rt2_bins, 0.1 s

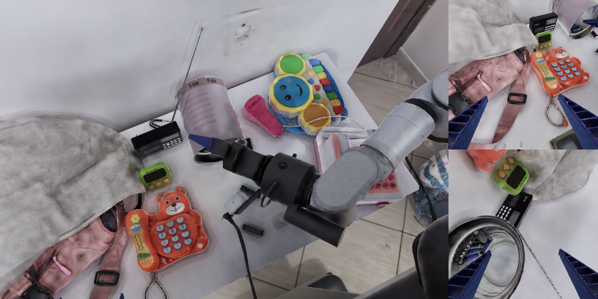R 439 125 120, 75 56 -36, 7 46 88, 103. L 245 423 142, 76 -29 -58, -35 -94 1, 103. Camera 186 199 746, 33 -15 -93, -42 -91 0

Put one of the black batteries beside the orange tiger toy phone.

0 122 124 132 128 128 128 0 128 128 128 128 128 128 0
